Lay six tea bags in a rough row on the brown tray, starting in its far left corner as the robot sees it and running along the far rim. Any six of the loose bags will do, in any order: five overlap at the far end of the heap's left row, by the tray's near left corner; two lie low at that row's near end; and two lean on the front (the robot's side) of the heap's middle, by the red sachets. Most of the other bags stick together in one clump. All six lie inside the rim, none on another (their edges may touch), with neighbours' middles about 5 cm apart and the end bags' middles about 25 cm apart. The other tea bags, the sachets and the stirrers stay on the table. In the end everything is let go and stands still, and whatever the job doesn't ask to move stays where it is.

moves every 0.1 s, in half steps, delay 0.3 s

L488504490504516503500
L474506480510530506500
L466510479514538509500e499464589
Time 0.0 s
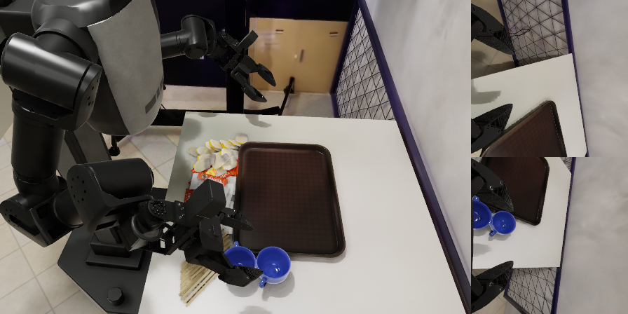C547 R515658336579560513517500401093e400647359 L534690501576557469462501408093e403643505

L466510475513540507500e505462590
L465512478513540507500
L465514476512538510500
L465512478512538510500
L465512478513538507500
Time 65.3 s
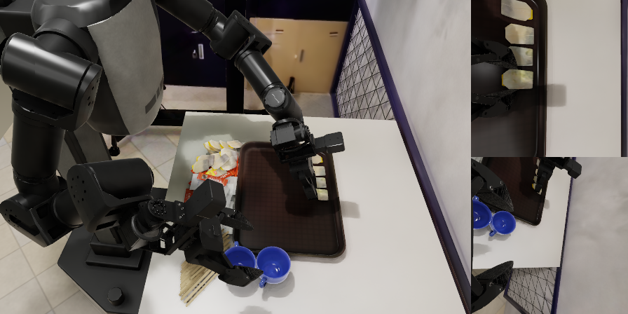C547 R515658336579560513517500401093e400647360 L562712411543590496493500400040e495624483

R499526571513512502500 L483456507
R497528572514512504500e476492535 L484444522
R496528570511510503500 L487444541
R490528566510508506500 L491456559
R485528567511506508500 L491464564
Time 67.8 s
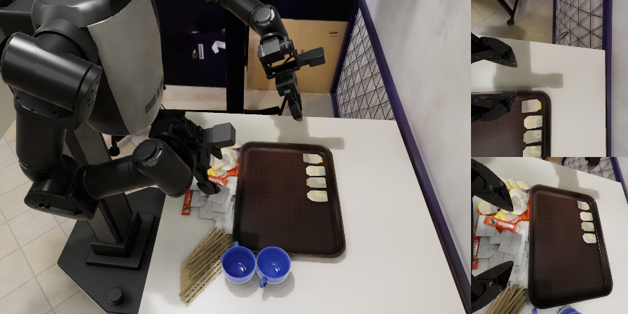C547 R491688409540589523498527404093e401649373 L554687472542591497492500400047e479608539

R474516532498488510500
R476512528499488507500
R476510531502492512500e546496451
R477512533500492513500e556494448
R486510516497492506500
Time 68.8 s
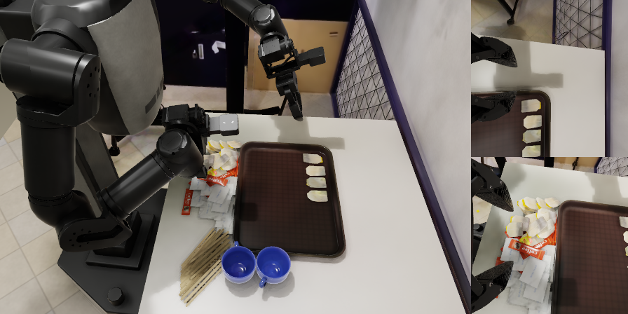C547 R478694428514594530504530405093e417649350 L554687472542591497493500400047e479609539

R496504509e526492482
R495502512502498504500e532490474
R494502506
R495504507499496503500
R496504505e519494490
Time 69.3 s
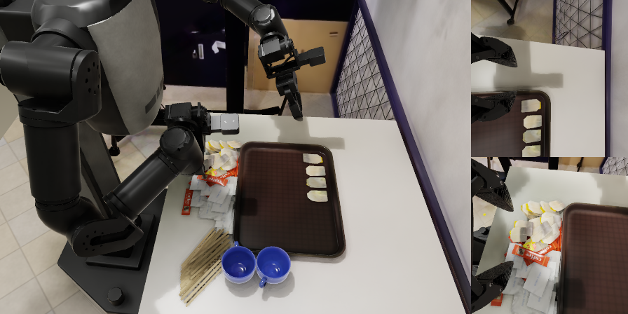C547 R476695431510595531504531405093e423647346 L554687472542591497493500400047e479609539

Re516494487
hold
hold
hold
hold
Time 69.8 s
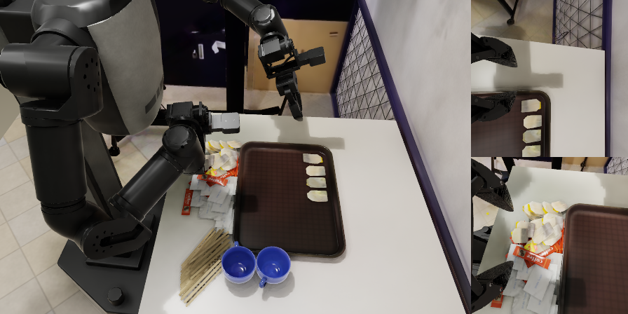C547 R475695432508595531506530405093e428646343 L554687472542591497493500400047e479609539

R501520506502502495460
R502538512502504490460
R494540510499502494461
R494532510501502497478e497498495
R499526512502502499493e506498494
R500526504
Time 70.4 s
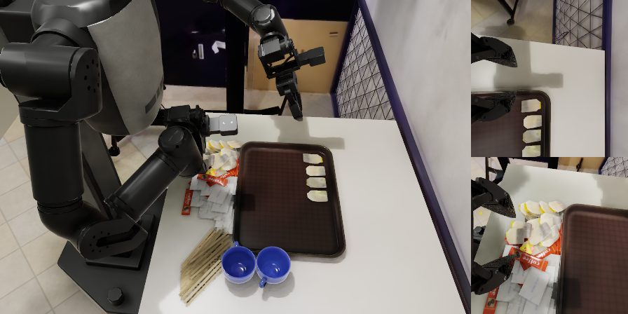C547 R476699434513594531506531405064e426646343 L554687472542591497493500400047e479609539

R502520504
R503516505499500498500
R503514505
R502512504
R502512504
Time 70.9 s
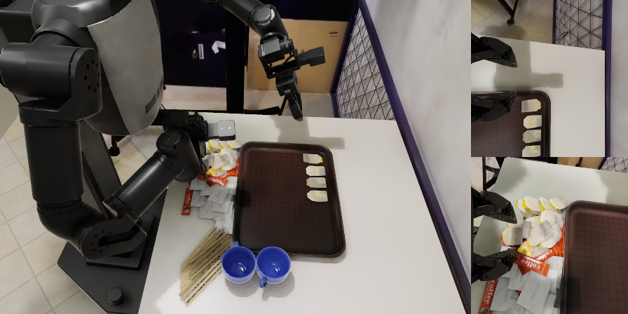C547 R476705435514594532505531405051e425646343 L554687472542591497493500400047e479609539

R502512504
R502508504
R501504502
hold
hold
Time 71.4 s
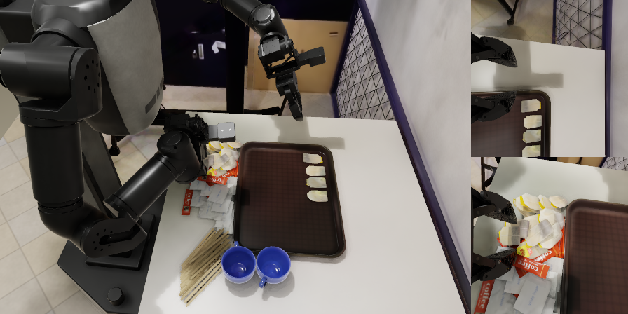C547 R476708436514594532506531405051e425647344 L554687472542591497493500400047e479609539

hold
hold
R503502501500500500480
R503502501500500500480
R500502500500500500484
R498502501500500500493
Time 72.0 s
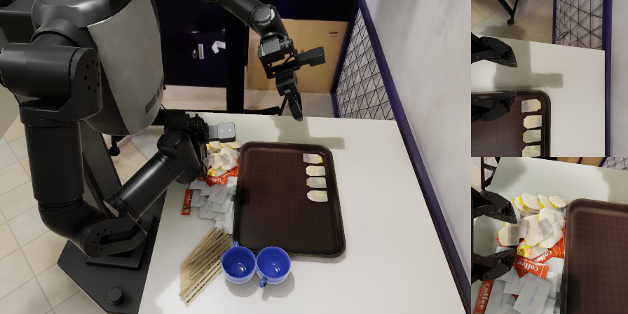C547 R476708437515594532506531405049e425647344 L554687472542591497493500400047e479609539

R497500499500500500493
R499500498500500500493
R499484494
R501470488
R521454480
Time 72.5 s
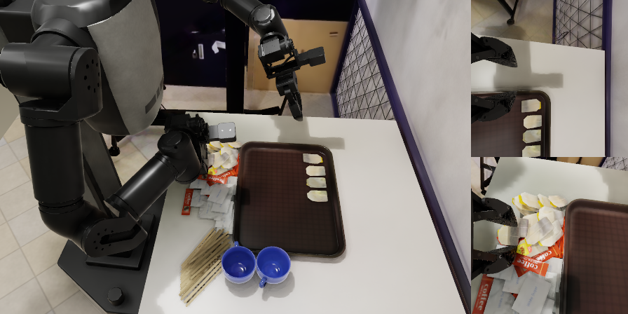C547 R477708437515594532506531405038e425647344 L554687472542591497493500400047e479609539

R536448474
R555446471
R556450473
R538470482
R518488491e519490485
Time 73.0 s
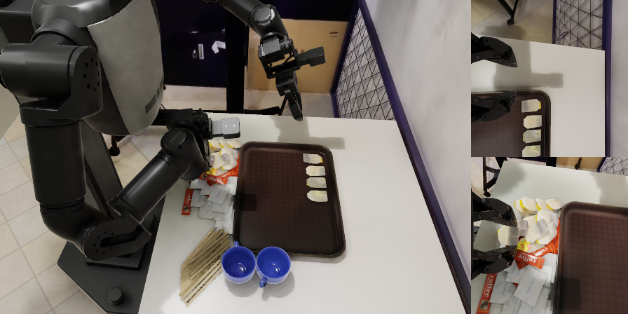C547 R478701433513594532505531405038e428646342 L554687472542591497493500400047e479609539

Re511492487
R502496499
R501496502
hold
hold
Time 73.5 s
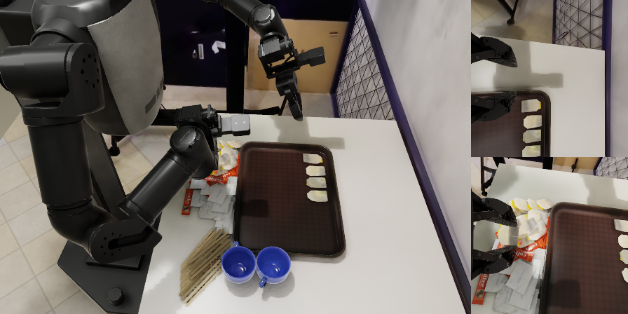C547 R485695430514594532505531405038e434644339 L554687472542591497493500400047e479609539

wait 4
R526500489497502499490
R550502476493504499490
R569502468492504497504
R570500470492504497500e559478487
R570500470492504497500e561472483
R570502465492502497500
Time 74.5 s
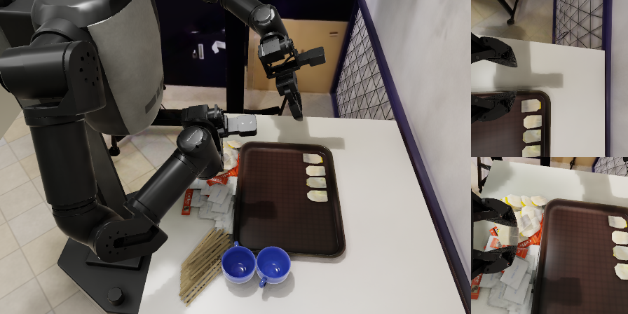C547 R491695427515595529505529404037e438643339 L554687472542591497493500400047e479609539

R568502466492504497500
R568502466490504498500
R566500472492504497500e554470494
R568500471492504497500e554466492
R567502464490502498500
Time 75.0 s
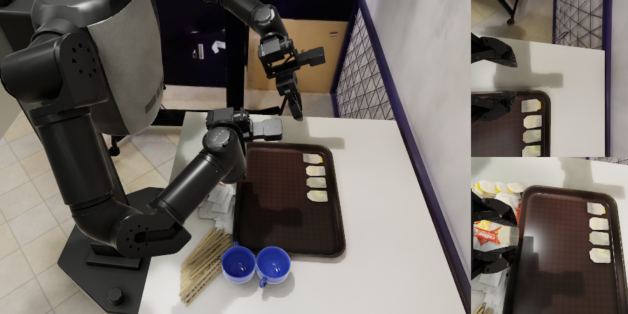C547 R508695419517596522502522402037e450637337 L554687472542591497493500400047e479609539

R568502466492504497500
R568500471493504499500
R566502472493504499500e548468504
R569502472492504497500e548464504
R568504466490502498500
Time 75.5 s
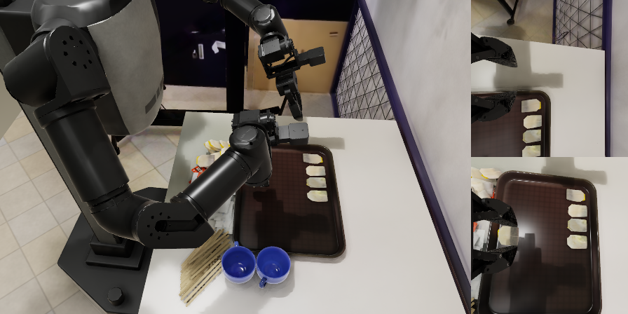C547 R524695412519597515499515401037e462631337 L554687472542591497493500400047e479609539

R567506469492502497500
R569506472492504497500
R566510474493504499500
R567512476493504499500
R567518473492504497500
